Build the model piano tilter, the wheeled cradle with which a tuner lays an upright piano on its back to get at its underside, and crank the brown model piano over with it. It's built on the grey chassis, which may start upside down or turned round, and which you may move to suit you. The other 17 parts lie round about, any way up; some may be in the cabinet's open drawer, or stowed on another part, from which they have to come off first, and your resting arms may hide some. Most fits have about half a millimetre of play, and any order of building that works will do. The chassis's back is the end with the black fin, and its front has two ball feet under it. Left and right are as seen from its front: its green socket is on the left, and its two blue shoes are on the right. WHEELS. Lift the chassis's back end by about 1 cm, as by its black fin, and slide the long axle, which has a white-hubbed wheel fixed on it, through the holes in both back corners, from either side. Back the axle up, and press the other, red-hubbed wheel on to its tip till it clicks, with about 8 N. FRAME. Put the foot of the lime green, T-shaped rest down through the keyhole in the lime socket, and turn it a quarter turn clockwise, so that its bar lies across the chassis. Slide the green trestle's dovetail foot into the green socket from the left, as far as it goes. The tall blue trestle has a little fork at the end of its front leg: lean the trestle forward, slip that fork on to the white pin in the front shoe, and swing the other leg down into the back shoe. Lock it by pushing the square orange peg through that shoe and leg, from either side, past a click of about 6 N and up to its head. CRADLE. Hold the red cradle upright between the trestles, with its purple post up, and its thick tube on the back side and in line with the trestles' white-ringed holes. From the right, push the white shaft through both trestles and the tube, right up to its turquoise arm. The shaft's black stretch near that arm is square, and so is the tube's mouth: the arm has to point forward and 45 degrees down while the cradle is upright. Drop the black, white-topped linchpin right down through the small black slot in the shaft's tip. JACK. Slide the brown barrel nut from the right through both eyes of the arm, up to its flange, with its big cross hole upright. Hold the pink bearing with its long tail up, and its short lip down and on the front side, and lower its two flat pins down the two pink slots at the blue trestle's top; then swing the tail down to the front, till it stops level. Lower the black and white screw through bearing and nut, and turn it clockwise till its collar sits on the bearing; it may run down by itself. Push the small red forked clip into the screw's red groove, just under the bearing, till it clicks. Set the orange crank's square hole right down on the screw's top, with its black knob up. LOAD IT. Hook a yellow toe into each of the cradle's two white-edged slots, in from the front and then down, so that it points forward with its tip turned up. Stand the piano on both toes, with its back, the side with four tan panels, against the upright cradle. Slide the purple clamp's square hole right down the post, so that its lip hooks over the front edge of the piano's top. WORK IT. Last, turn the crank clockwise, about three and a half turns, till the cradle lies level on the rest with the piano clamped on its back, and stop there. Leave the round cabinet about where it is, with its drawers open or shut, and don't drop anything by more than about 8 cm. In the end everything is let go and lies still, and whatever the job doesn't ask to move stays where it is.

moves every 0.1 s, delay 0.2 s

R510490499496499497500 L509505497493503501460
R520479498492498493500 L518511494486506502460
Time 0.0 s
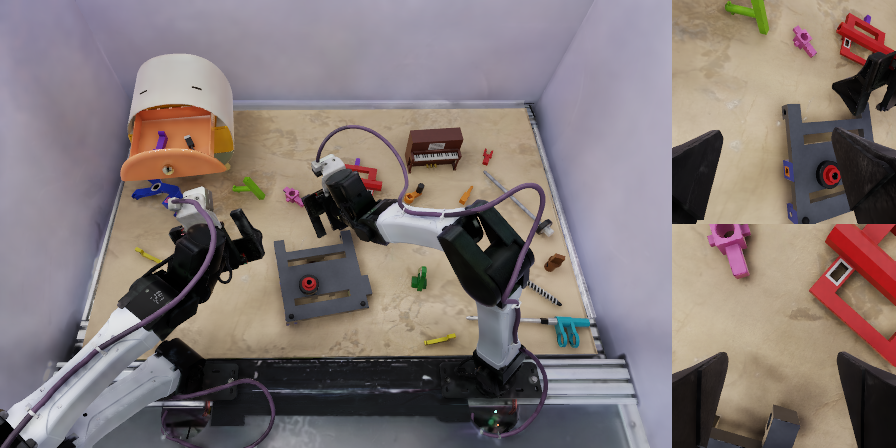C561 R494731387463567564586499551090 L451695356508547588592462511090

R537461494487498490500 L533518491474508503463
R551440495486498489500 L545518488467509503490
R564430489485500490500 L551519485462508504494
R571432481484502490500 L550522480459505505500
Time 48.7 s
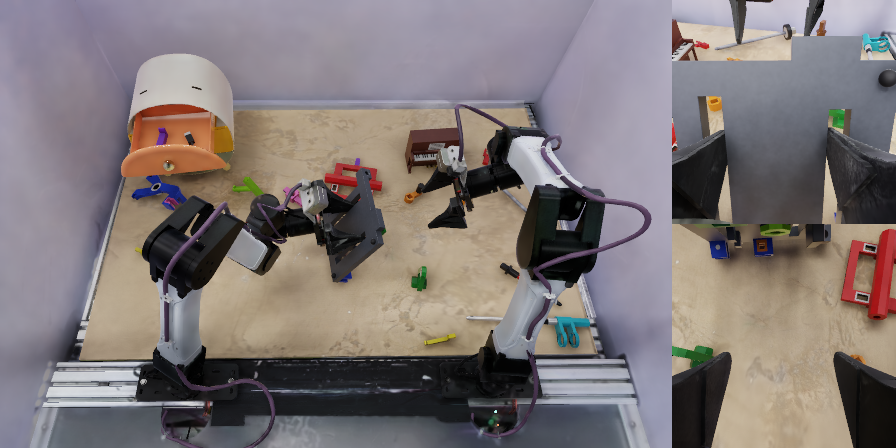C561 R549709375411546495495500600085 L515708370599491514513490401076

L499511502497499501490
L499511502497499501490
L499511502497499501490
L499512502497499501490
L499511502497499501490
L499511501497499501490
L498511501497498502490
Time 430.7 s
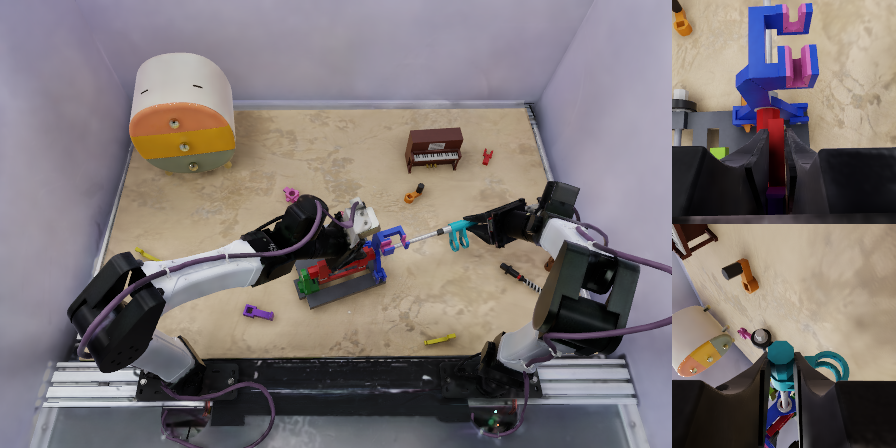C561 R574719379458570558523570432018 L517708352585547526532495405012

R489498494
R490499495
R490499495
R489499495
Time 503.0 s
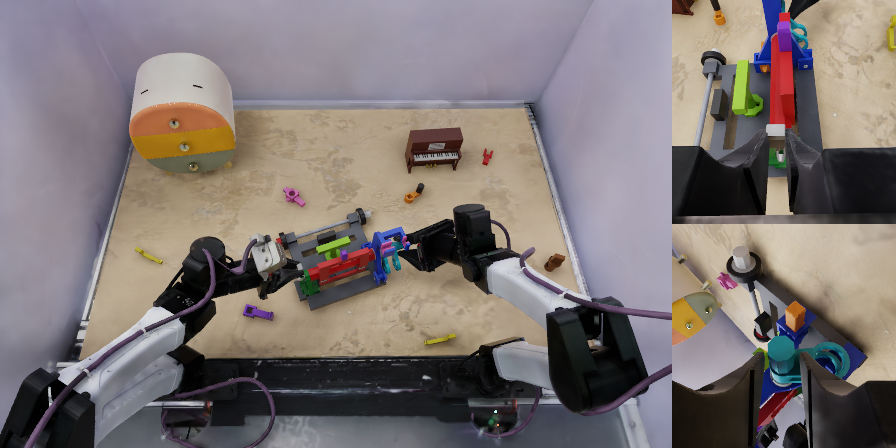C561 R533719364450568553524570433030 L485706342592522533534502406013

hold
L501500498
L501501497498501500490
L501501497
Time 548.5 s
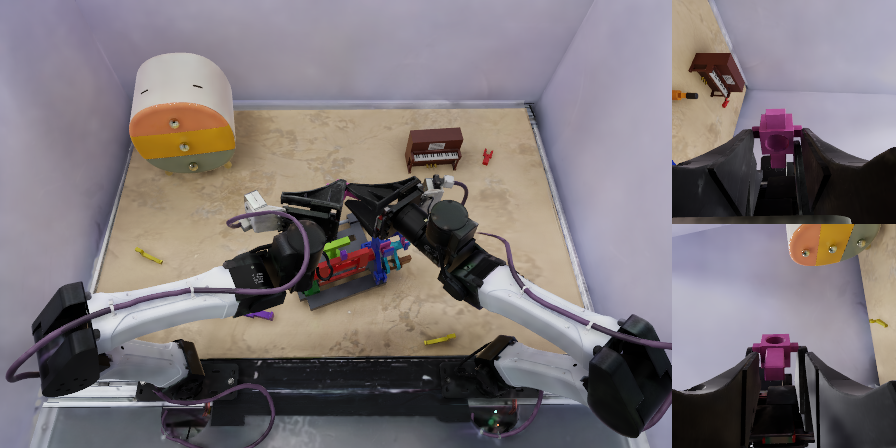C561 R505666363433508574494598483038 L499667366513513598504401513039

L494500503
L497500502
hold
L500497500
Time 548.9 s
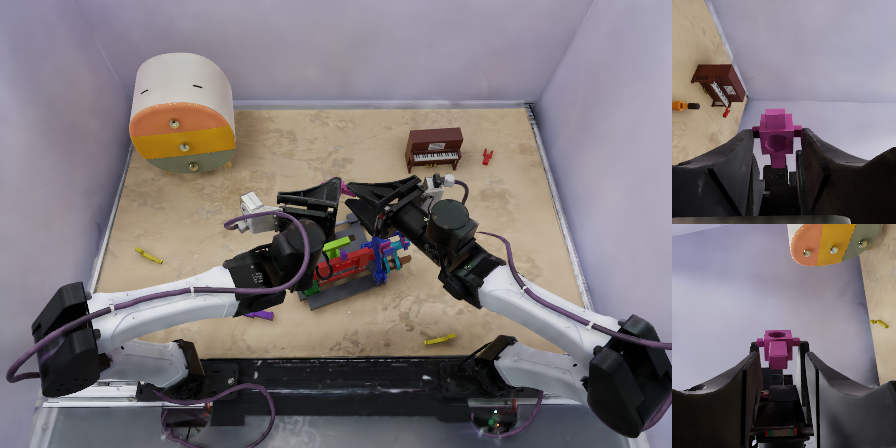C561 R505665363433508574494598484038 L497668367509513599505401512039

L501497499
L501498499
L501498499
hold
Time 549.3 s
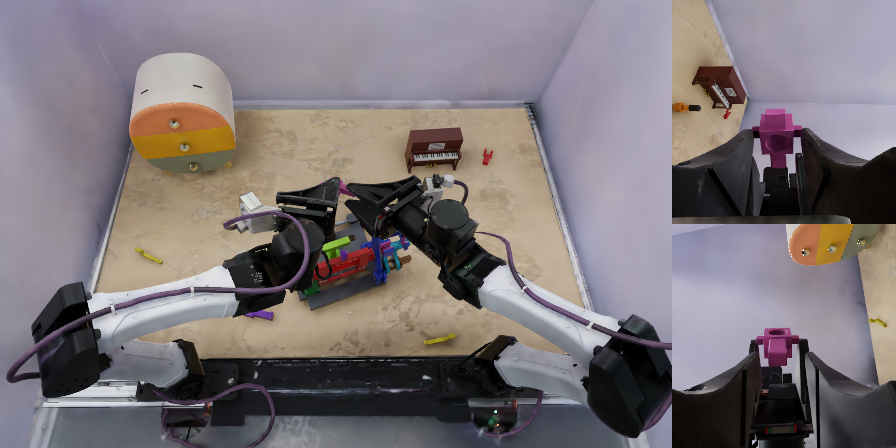C561 R505666363433508573494598483038 L497667367508513599505401512039

hold
hold
R505499493500500502500
R510498486
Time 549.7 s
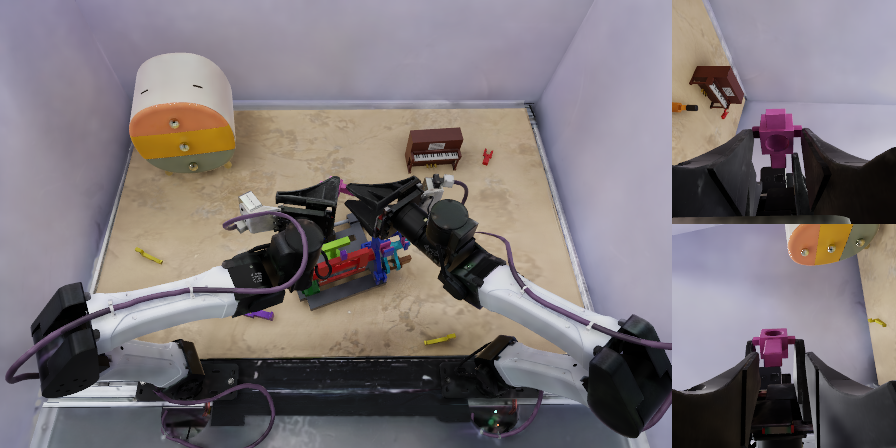C561 R505666363433509573494598483038 L497667367508512599504401512039

R509499487
R510507485499501501500
R508517488496501500500
R507523488495500499500
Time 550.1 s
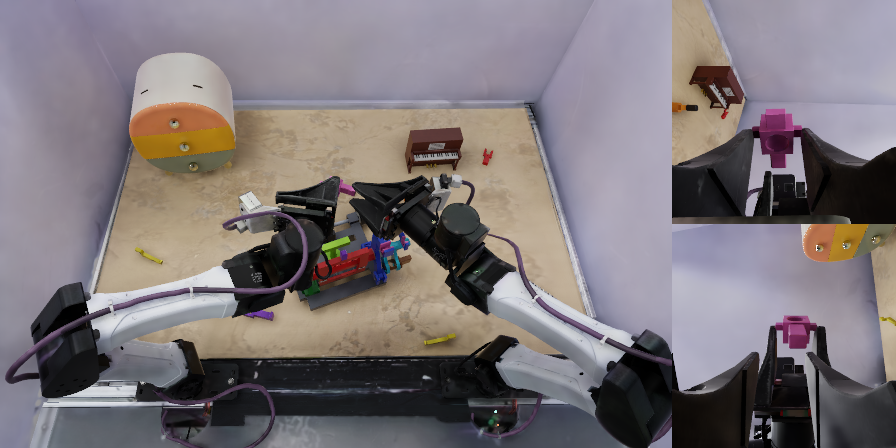C561 R508659359432501574490599489038 L497667367508512599504401512039

R507520490495501499500
R506516491496501500500
R505517492495501500500
R505519493495501499500
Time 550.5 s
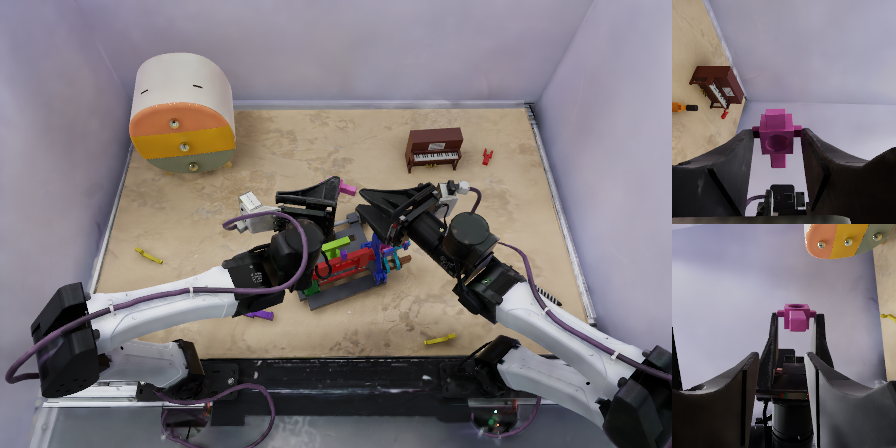C561 R511660356432501574490599489038 L497667367508512599504401512039

R505519493494501499500
R504519494495501499500
R502519496495501499500
R500520499494501499500
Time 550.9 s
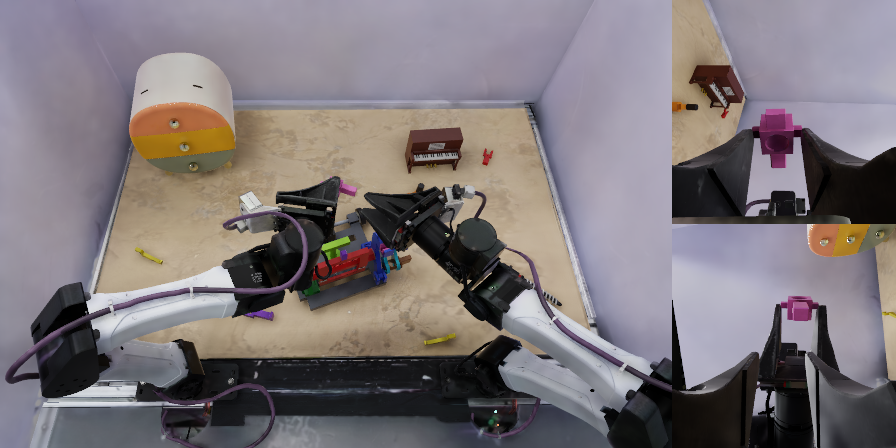C561 R513660354432500574489599489038 L497667367509512599504401512039

R499520500494501499500
R498520500494501499500
R498519500495501499500
R498516500496501499500
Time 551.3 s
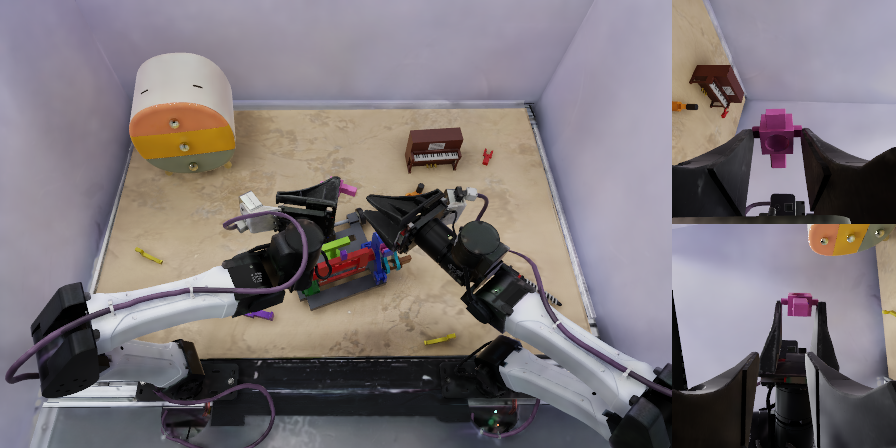C561 R514660353432501574488599489038 L497667367509512599504401512039

R499510501
R499504502
R499502502
R499500501
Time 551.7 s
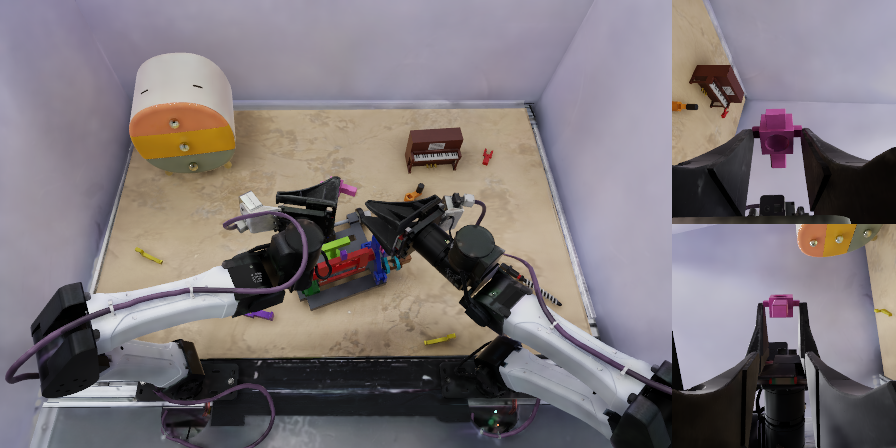C561 R513664353433504574489598485038 L497667367509512599504401512039

hold
R500498499
R500497499
R500497499
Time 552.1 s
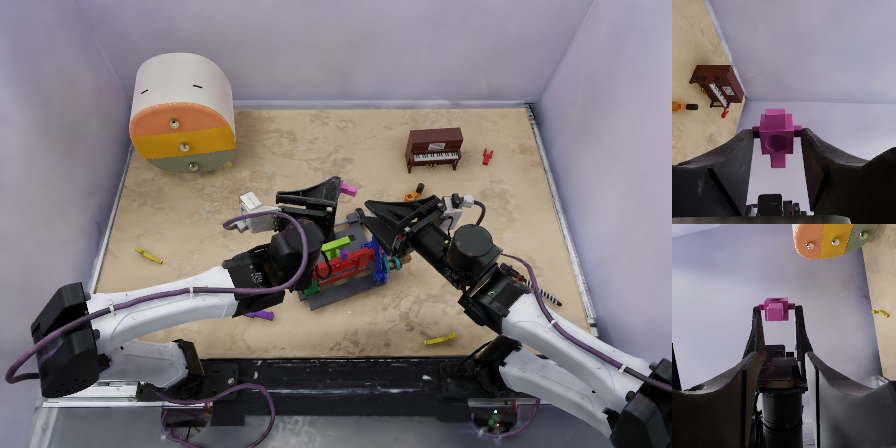C561 R513665354434505575489598484038 L497667367509512599504401512039

R500498499
R500498499
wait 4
R501499500 L499501500500499502490
R502498501 L497501499500498503490
R502498501 L497501499500498503490
R502498501 L497501500500498503490
R501498500 L497500501501498502490
R501498500 L497500501
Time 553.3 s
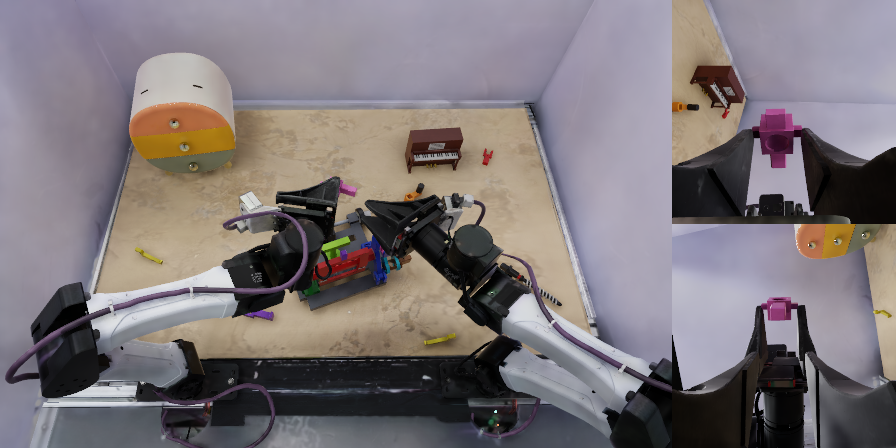C561 R513665354433504575489598485038 L497667367509512599504401512039

R501498500 L497500500
hold
hold
hold
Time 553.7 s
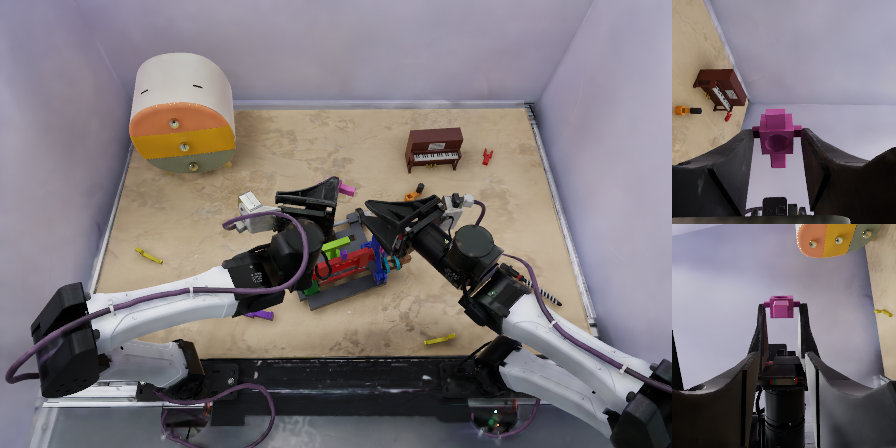C561 R513665353433504574489598485038 L496667367507512599506401512039

hold
L501498500
L501498500
hold
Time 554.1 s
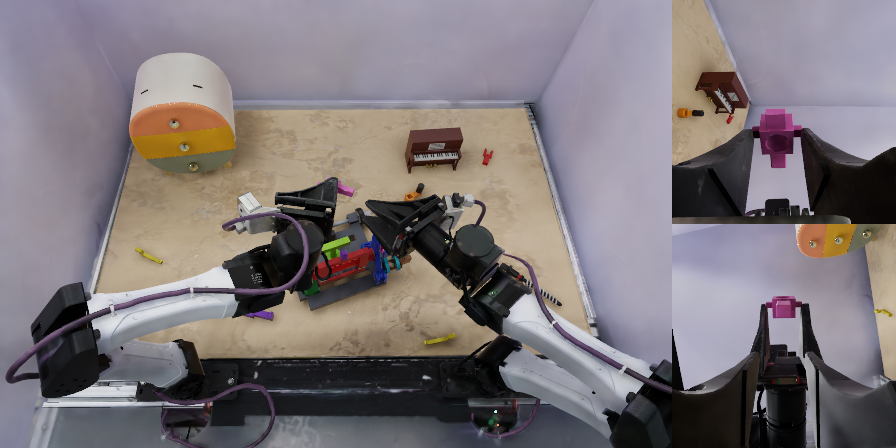C561 R513665353433504574489598485038 L496668367506512599507401512039

hold
R500498500
R500498500
R500497500
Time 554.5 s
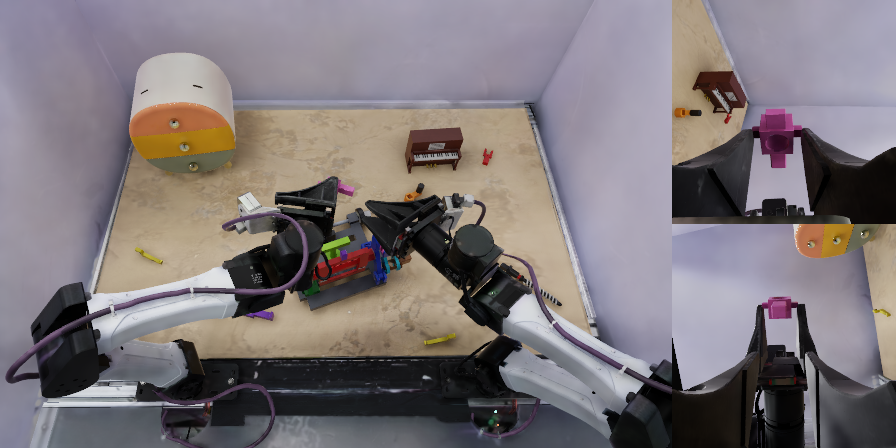C561 R513665354433505574490598484038 L496667367506511599506401511039

R500497500
R500497500
R500498500
R500498500
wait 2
R498499505501498500500
R495499510502497500500
R490500516502496500500
R486500517502495501500
R485498514503495501500
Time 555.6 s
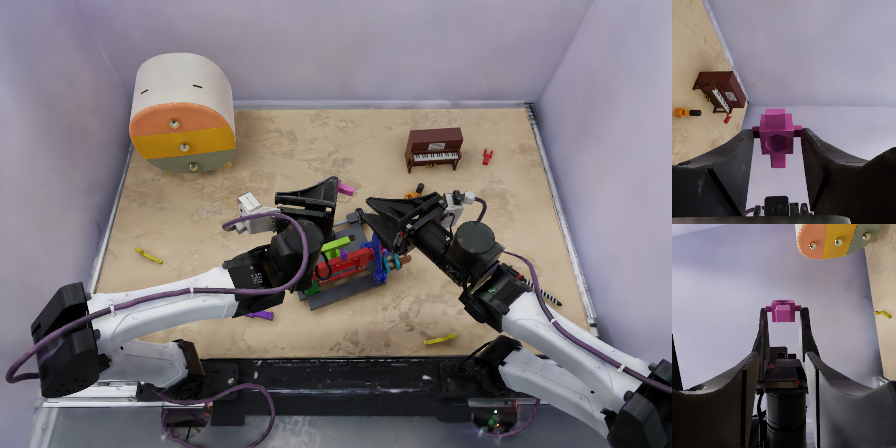C561 R513665355433505574490598485038 L496667367506511599506401511039

R486494510504496502500
R488492508504497503500
R489492507503498503500
R490495506502498502500
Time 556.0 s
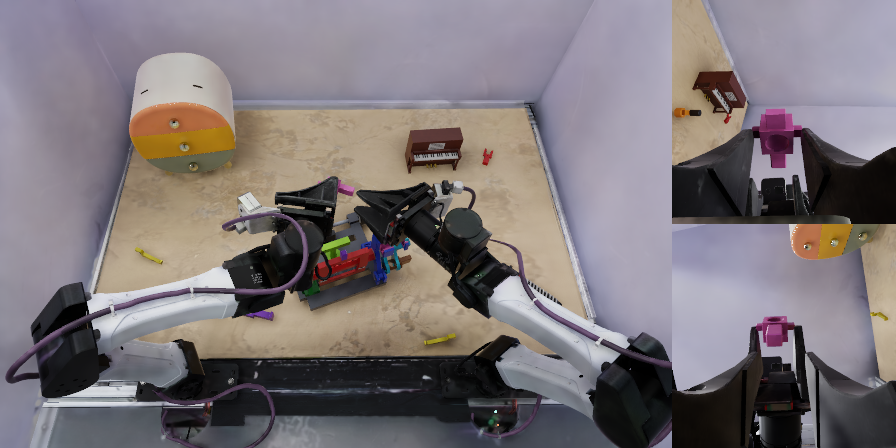C561 R509666361431505572491598485038 L496667367506511599506401511039

R492496504
R492497504
R491498504
R491499504
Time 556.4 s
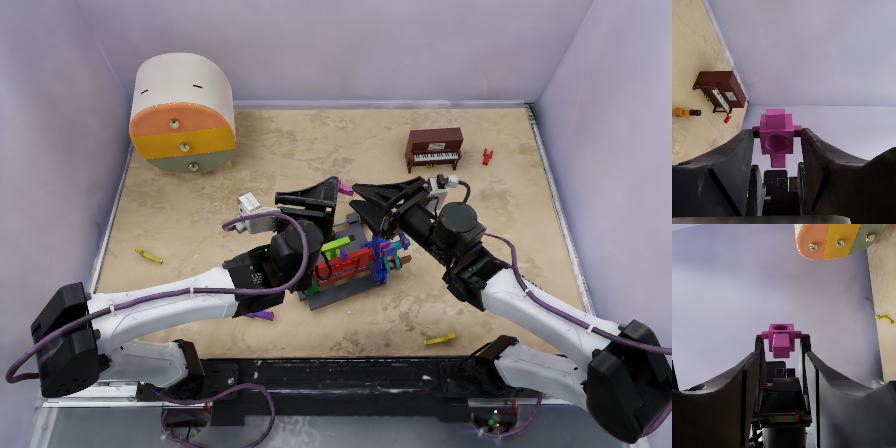C561 R508665362431504572490598486038 L496667367507511599506401511039

R493500502
R496499501
R496499500
R496499500
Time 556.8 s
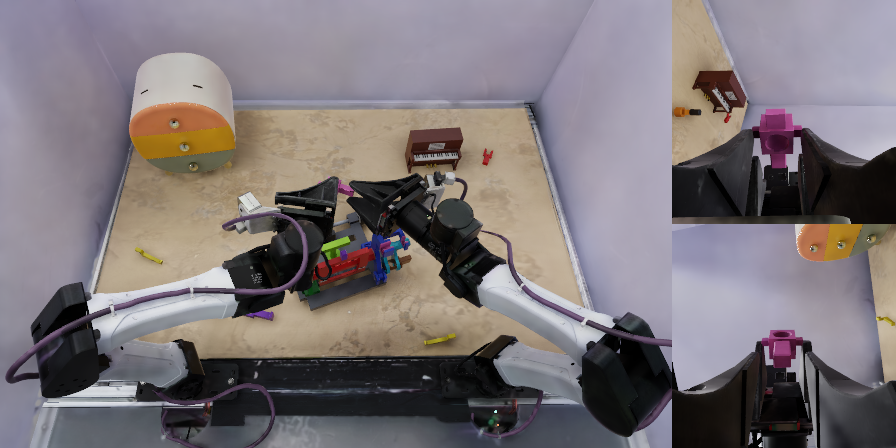C561 R507665364430504572490598486038 L496667367507512599506401511039

R496499499
R497500499
R497499499
R498500498
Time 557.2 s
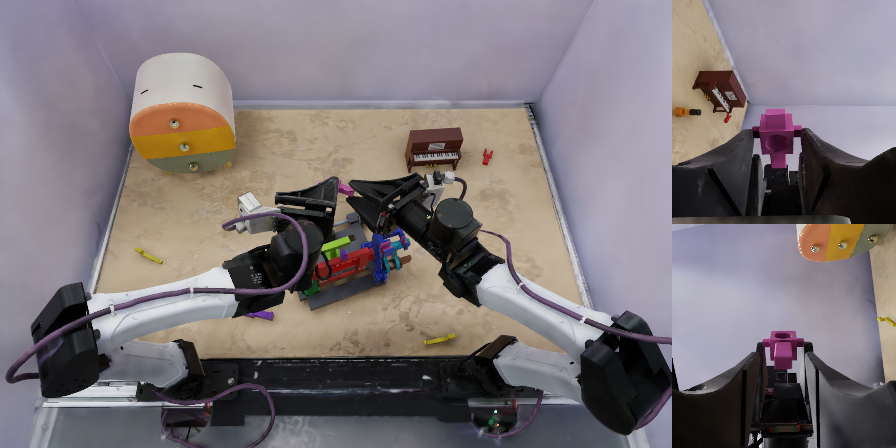C561 R506665364430503572490599486038 L496667367507512599506401511039

R498501498
R499501498
hold
hold
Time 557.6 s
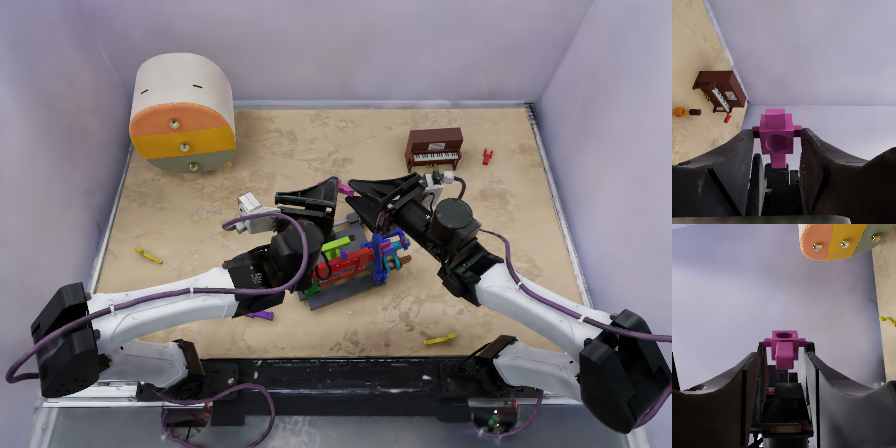C561 R506664364430502571490599487038 L496667367507512599506401511039

R500501500500500500462
R500501500500500500462
R500501500500500500474
R500500500500500500488
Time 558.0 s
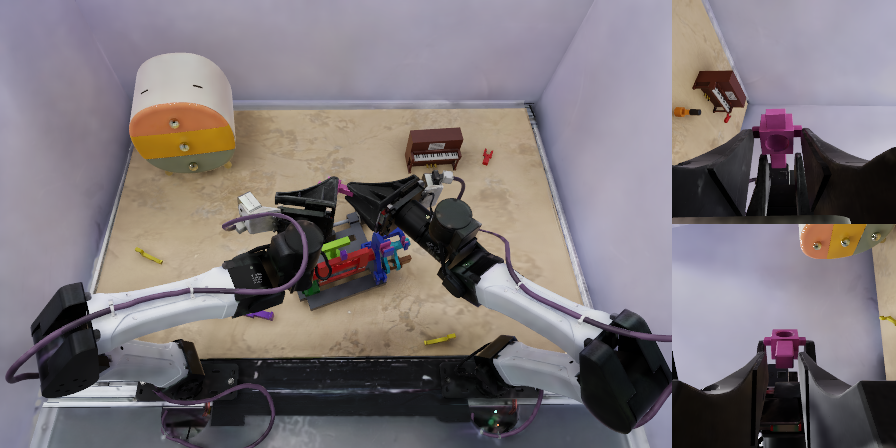C561 R506665364430502571490599487020 L496667367507511599505401511039

R500500500500500500487
R500500500500500500487
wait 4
L500501500500500501514
L500500500500500500514
L500500500500500500514
hold
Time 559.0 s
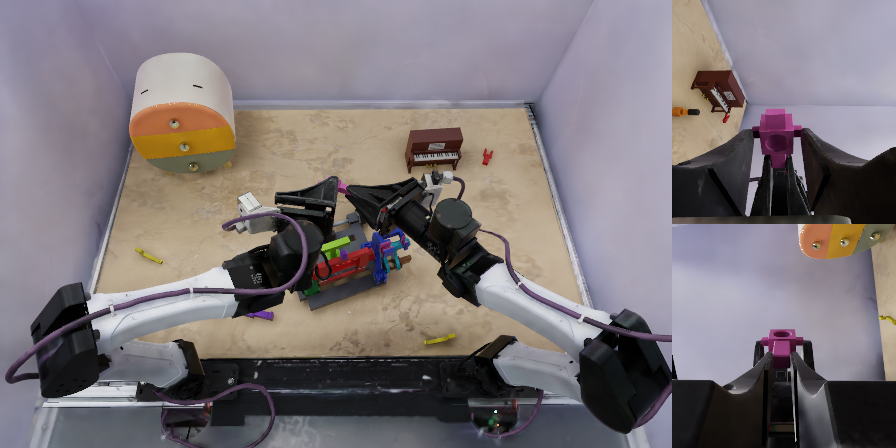C561 R506665364430502571490599487014 L496667367507511599505401511045

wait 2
L500498492
L499497483
L498496473
L495495468
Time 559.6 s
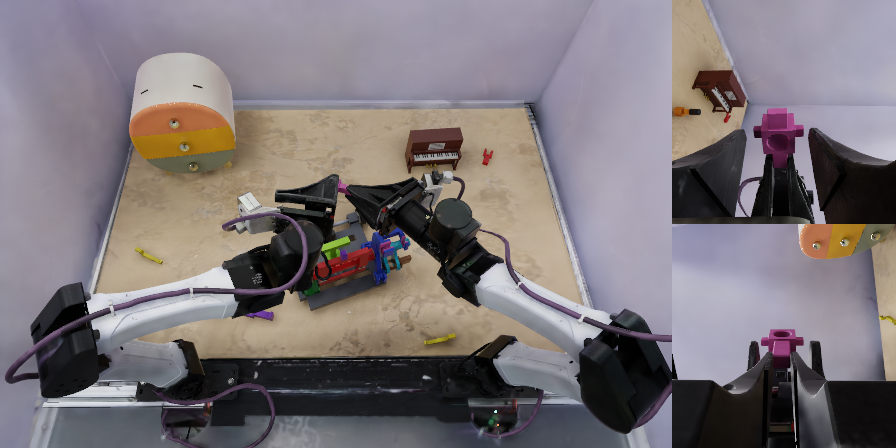C561 R506665364430502571490599487014 L496667366508512599506401511052

L491498473499496499500
L490502480499495500500
L490504490499495501500
L491502497500495500500
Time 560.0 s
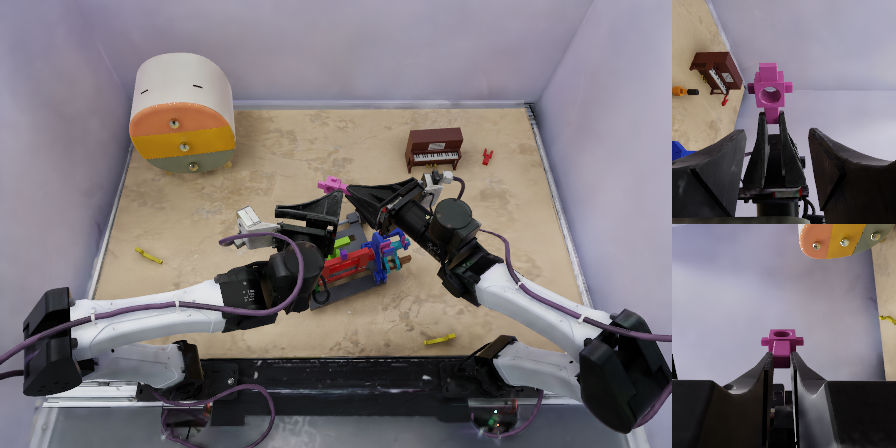C561 R506665364430502571490599487014 L498665356512511599505401511052

L493500500500495499500
L494499501501496499500
L495499501501497499500
L496498500501497499500
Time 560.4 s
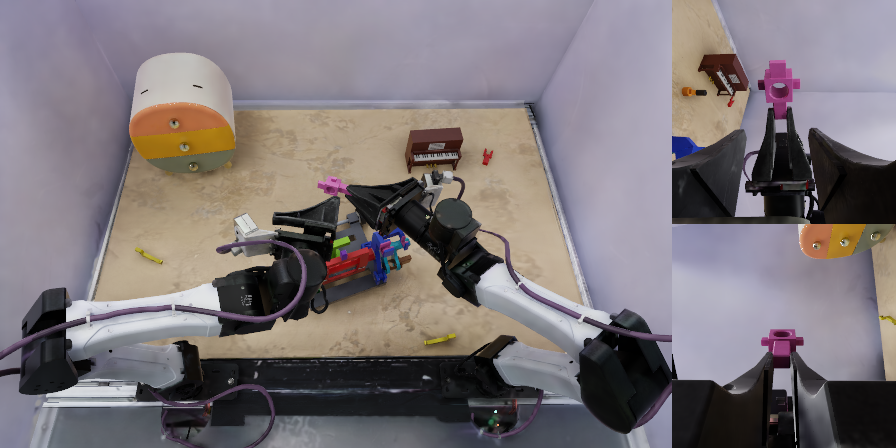C561 R506665364430502571490599487014 L496666355510512599507401512052

L497498500
L498498500
hold
hold
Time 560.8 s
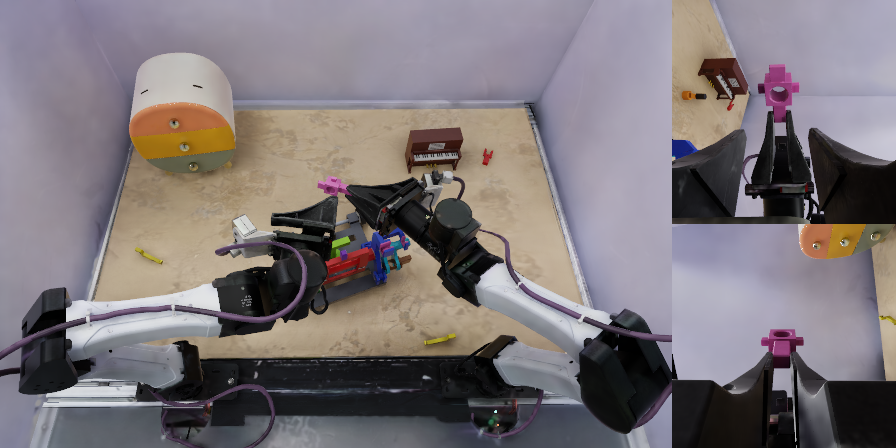C561 R506665364430502571490599487014 L495665355508512599506401511052

hold
hold
hold
R504501499500501493490
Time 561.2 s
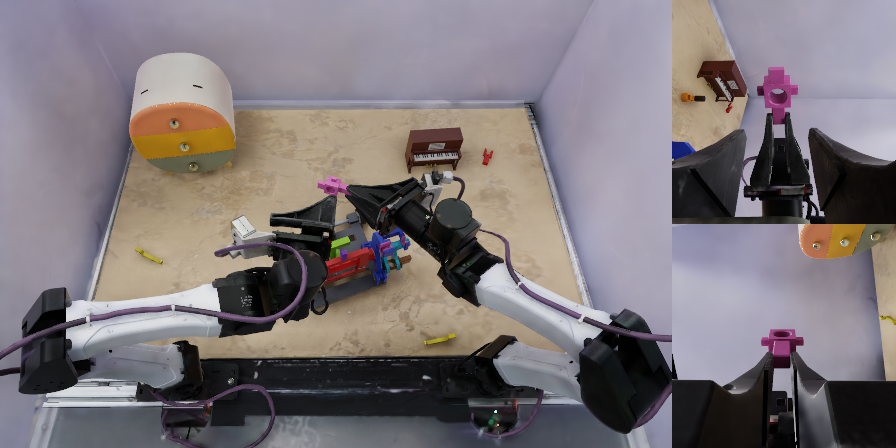C561 R506665364430502571490599487014 L495665355507511599506401511052

R508502498501503485490
R514502496502503471490
R520499493503503462490
R524504492503501454490
R527517492500500448490
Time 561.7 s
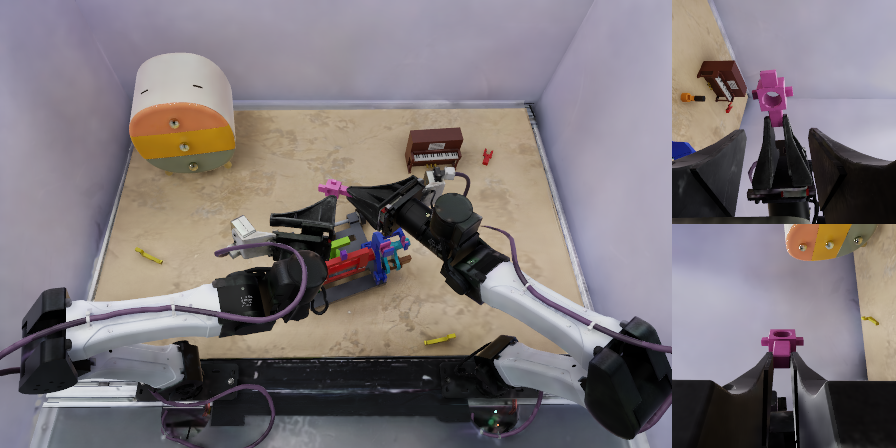C561 R506664363430510571502599488014 L495665355507511599506401511052

R529532491497497443490
R531540490495495441490
R531543489495491441490
R533544487494488442490
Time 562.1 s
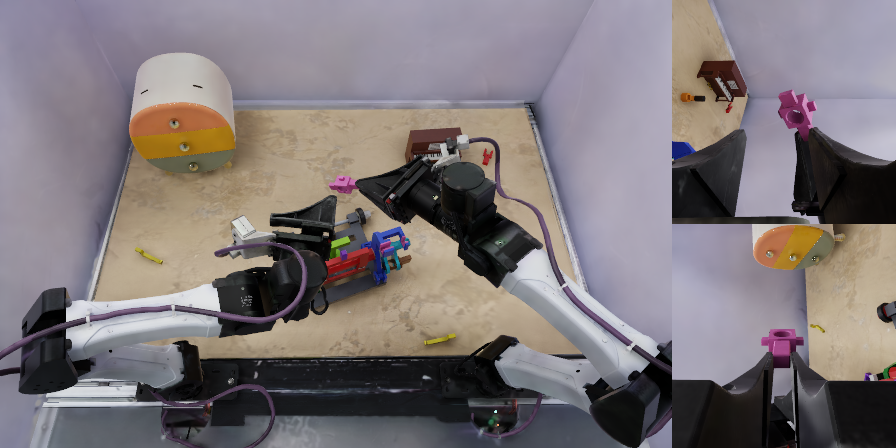C561 R509658361437531571540592496014 L495665355507511599506401511052

R535541485494485443490
R537536484494483444490
R538534483494480446490
R539532483494478448490
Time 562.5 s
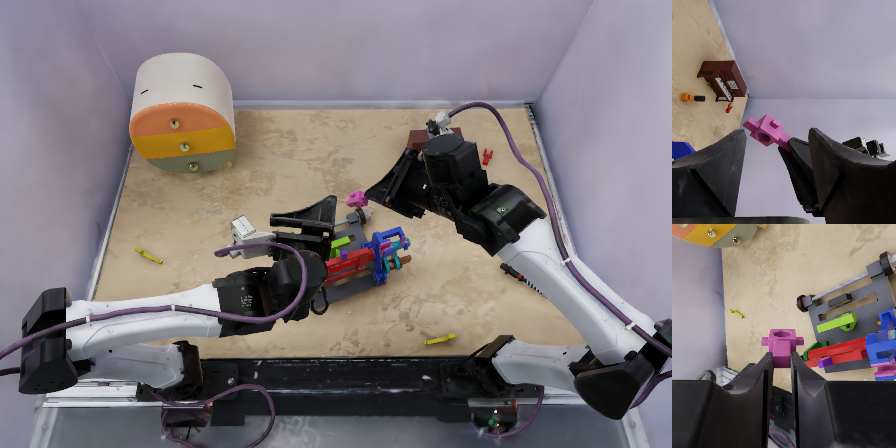C561 R513665359451560563578563502014 L495665355507511599506401511052

R539531483493477452490
R538528483493477455490
R534528486494482464490
R529528488495486472490
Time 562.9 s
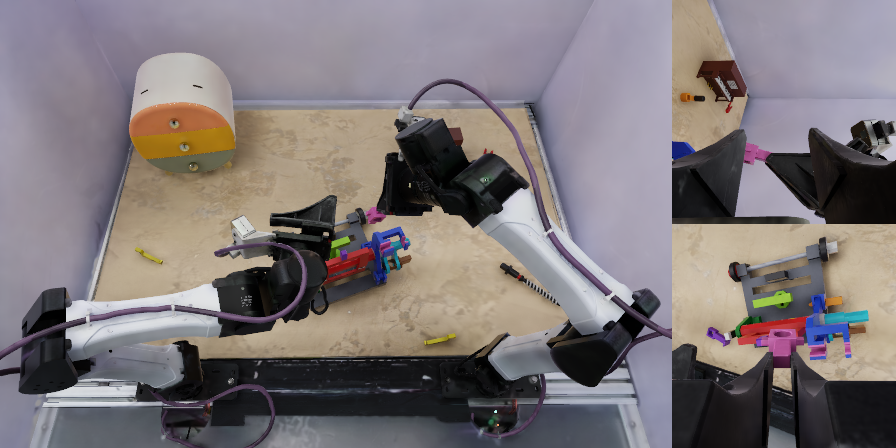C561 R519672356467579552595526519014 L495665355507511599505401511052

R525526491497492481490
R520525493498496486490
R517521494498499489490
R513511496499500493490
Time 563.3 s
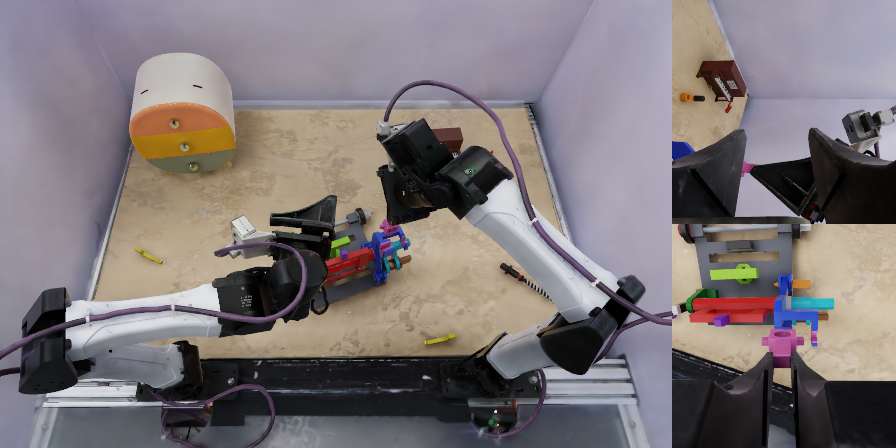C561 R523679353478587545594507533014 L495665355507511599505401511052

R511503499501501495490
R511503499501501495490
R511503499501501495490
R511503498501501495490
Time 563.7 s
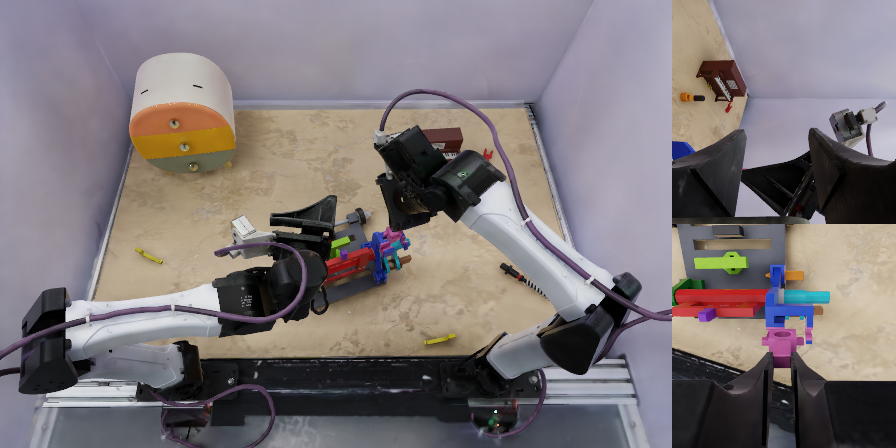C561 R524682352480588543594504534014 L495665355507511599505401511052

R510503498500501496490
R508502497500501497490
R506500497
R505500497
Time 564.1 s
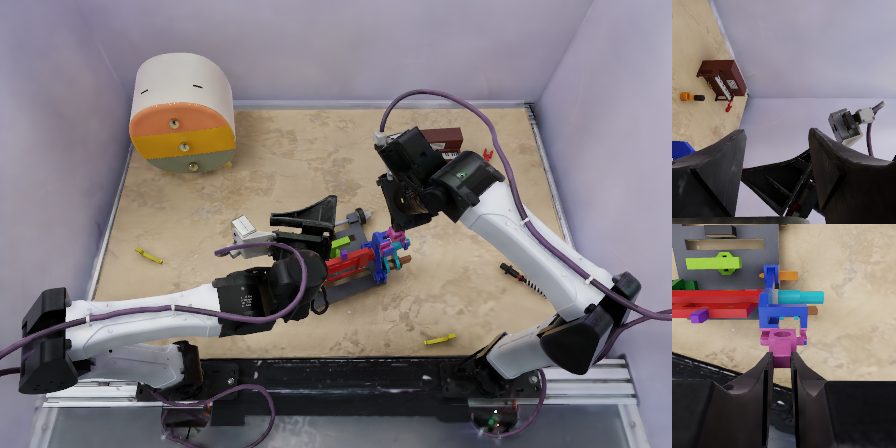C561 R526683353483588544594501534014 L495665355507511599505401511052

R503500497
R502501498
hold
hold
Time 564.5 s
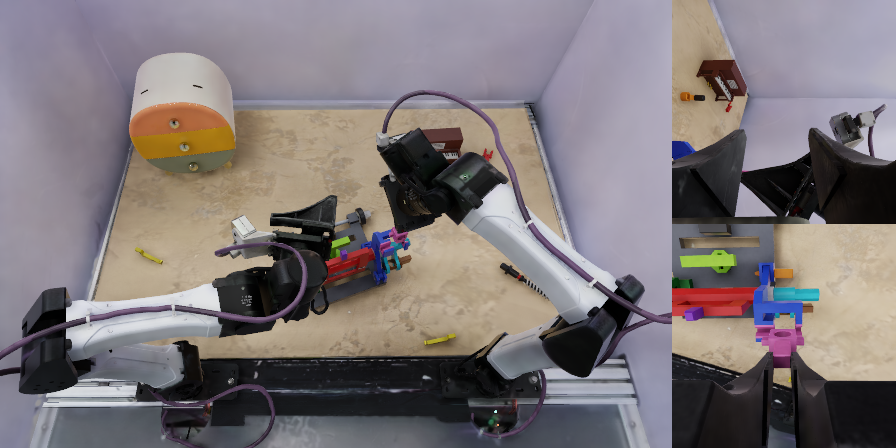C561 R527683352484588544594500533014 L495665355507511599506401511052

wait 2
R500505501
R500509501
R500511501499500501490
R498507503
